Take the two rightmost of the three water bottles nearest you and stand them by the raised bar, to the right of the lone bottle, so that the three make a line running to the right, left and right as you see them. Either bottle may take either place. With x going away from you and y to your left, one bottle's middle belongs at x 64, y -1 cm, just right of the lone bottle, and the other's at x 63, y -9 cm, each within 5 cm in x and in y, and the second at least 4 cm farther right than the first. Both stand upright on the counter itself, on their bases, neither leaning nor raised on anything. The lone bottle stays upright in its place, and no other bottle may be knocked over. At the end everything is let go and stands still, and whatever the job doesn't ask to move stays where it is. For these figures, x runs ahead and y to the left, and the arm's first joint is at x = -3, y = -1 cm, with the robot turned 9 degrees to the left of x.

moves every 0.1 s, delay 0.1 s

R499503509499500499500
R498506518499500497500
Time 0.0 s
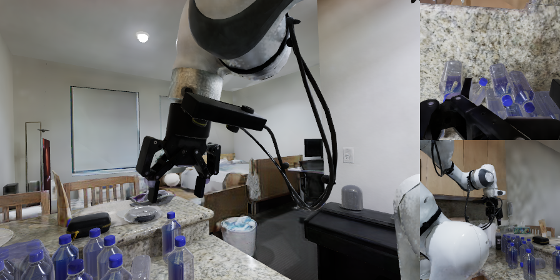C500 R482532339480598509423490438088e605462284

R496513537498501496500
R494518554498501495500
R490523569497500494500
R487526577497500493500
R485528580496499492500
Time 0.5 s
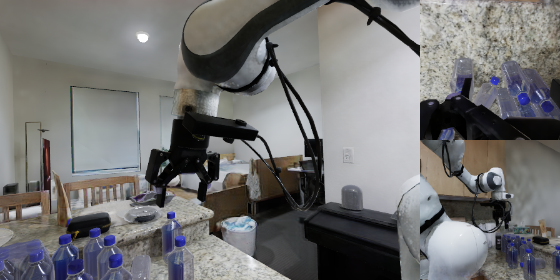C500 R483538352484598508421492440088e597458289

R483530581496499492500
R482532578496499492500
R482534575496500493500
R483534565496500493500
R485533556497499493500
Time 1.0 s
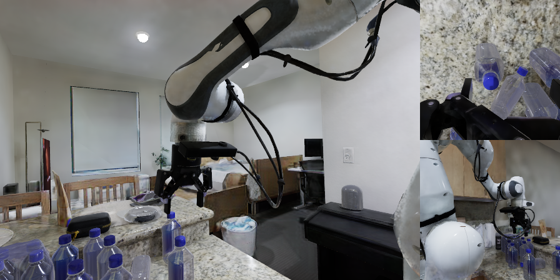C500 R480552381494600503419497441088e576452308

R487528540497499494500
R489523528498499495500
R492512518499499497500
R494503513
R496497510
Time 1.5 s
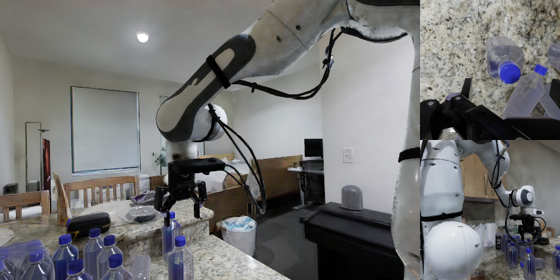C500 R477562390500600499419499441088e566452320

R498494509
R499495508
R499496507
R500497506
R500498504
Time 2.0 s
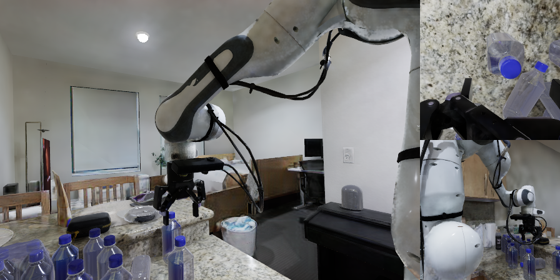C500 R477561391499600500419500441088e565452321

R500500502
hold
hold
hold
hold
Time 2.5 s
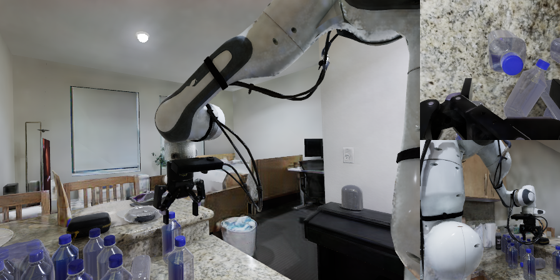C500 R477561392500600500419500441088e565452322

hold
hold
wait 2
R499507497
R499514495
R498524493
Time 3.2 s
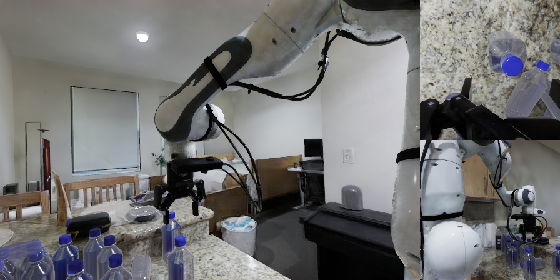C500 R477562392500600500419500441088e564452322

R497533491
R496535492
R496534493
R496526494
R497520496
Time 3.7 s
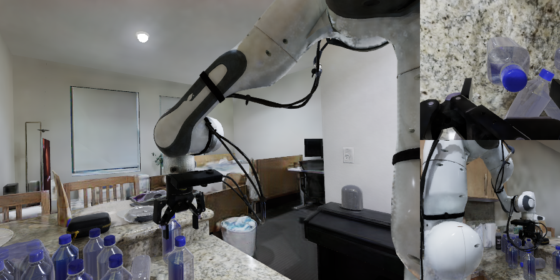C500 R477572390502600498420500440088e561453325

R497512496502501502460
R498507496502501502460
R498504496502501502460
R498503496502501502460
R498503496502501502460
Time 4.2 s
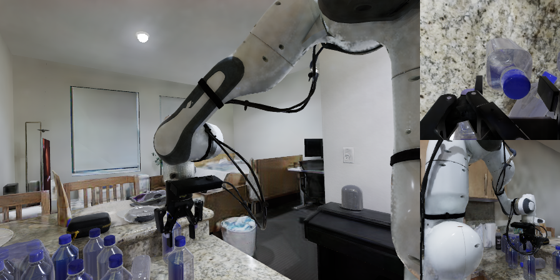C500 R476574390502600498420500440056e560454327

R498503496502501502460
R499503496502502501460
R500502497502501501463
R502501498501501500470
R503501498500501500470
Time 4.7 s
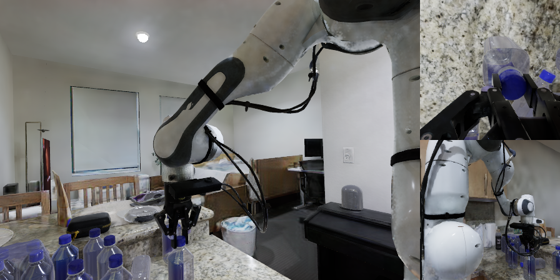C500 R475575390500600500420500440031e560454326

R503501498500501500470
R502501499
R502501499
R502501499
hold
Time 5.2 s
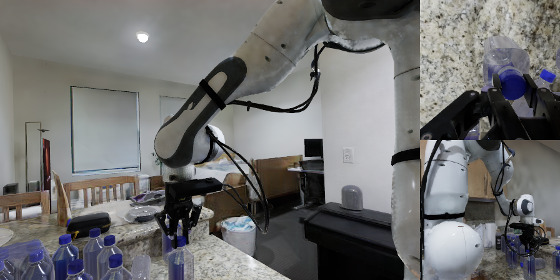C500 R476575389500600500419500441031e561453325

R501496499
R501491499
R501482499
R501474499
R500469500
R498464501
R496467502
R495471503
R494476503
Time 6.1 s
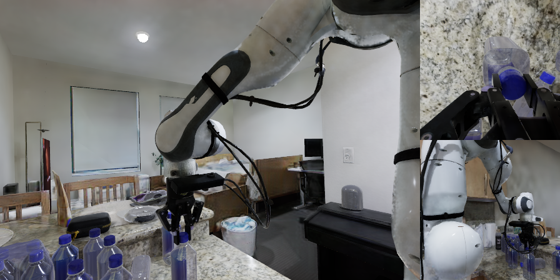C500 R478571388501600500419501441031e563453323

R493479503
R493481503
R493481503
R493482503
R495486502
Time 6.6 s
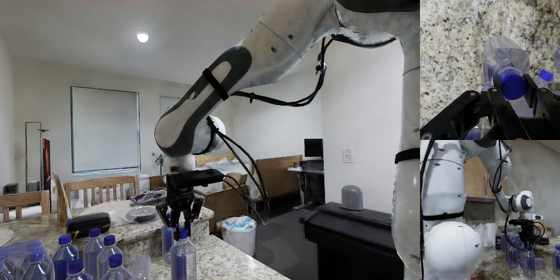C500 R477568389501600501419501441031e563453323

R497493501
hold
R500502500
R500503500
R500503501
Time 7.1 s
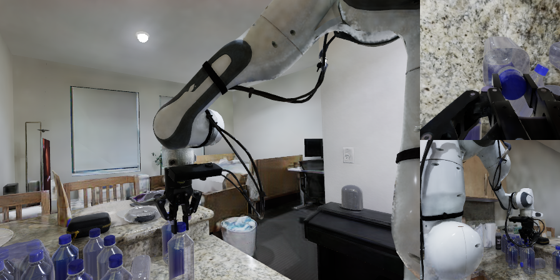C500 R476565389500600500419500442031e564452322

R500503501
R500503501
R501503509
R502503517
R506502534
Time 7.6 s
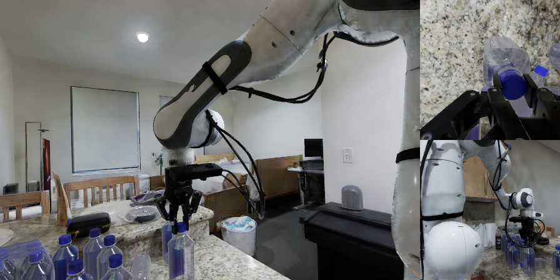C500 R477566390500600500419500441031e564453323

R507501549
R511501566
R514501577
R516502583
R516503585
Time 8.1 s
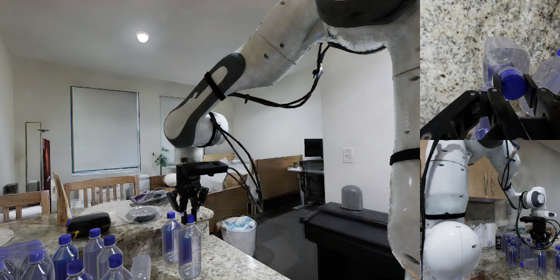C500 R482565411498600500419498442031e561455331

R511503583
R505503580
R496505574501498498490
R489507569501498497490
R484513558501499497490
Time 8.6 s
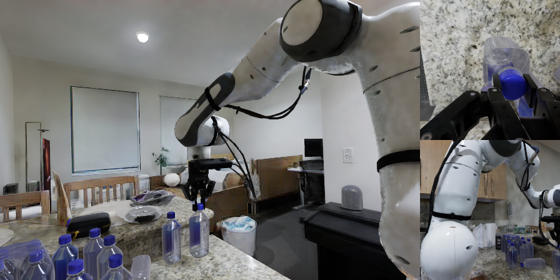C500 R486565437498600499419498441031e555461345

R480517550
R484523536
R488525526
R494522517
R497517512
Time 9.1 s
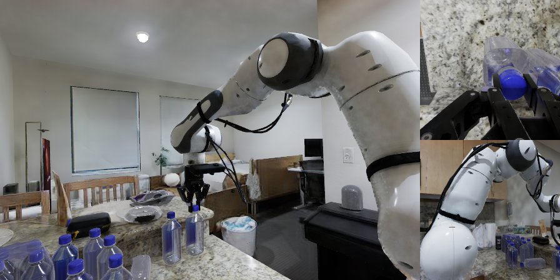C500 R481573448498600498419498441031e549468356

R499510510
R499504509503499499490
R500503508503499499490
R500504508503499499490
R500503508503500499490
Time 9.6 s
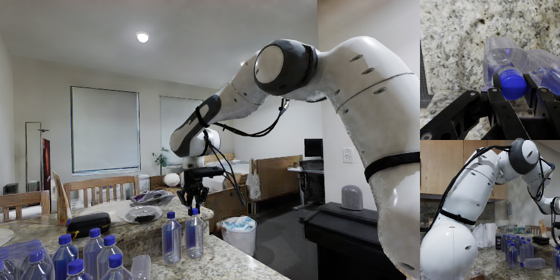C500 R480575448499600498419498441031e548470357

R500503508503500499490
R499503508
R499503506
R499503504
R499503502
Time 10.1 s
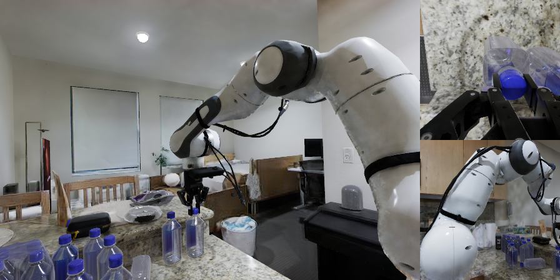C500 R480575450500600500420500440031e548470358

R499503501
R499502500
R500502499
R500502499
R500502499
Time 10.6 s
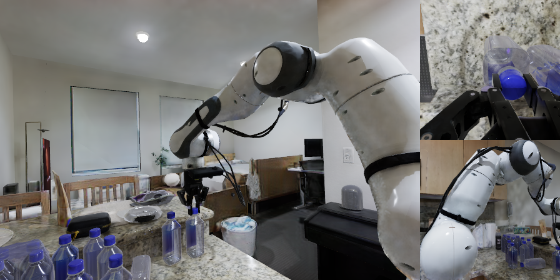C500 R480575451500600501419500441031e547471358

R500502499
R500502499
R500502499
R500502499
R501502499
R501502499
R501502499
R501502499
R501502499
R500502499
R500502499500500500530
R501502499500500500530
R501499499500500500530
